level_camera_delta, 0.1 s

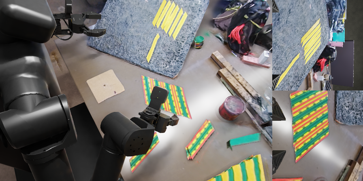R 115 767 331, 35 79 51, 88 -10 -46, 61. L -163 699 812, 92 26 29, 30 0 -95, 108. Camera 885, -1 86 51, 100 1 0

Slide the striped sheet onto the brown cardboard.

R494502519487493504499 L489493516501500500500
